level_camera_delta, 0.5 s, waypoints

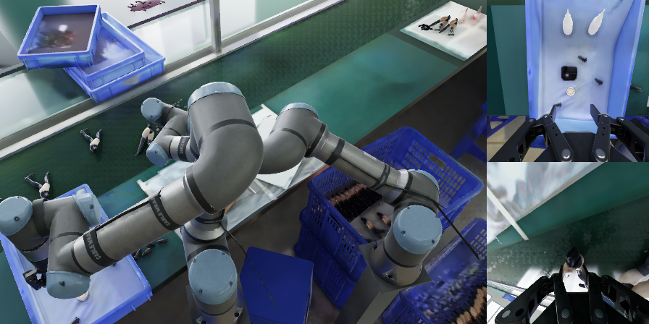R -268 1076 1116, 11 82 55, -92 30 -25, 42. L -471 955 420, 0 100 0, 76 0 65, 74. Camera 1096, 0 76 65, 100 0 0

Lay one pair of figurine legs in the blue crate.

R500461499500500501460 L500500500500500500499
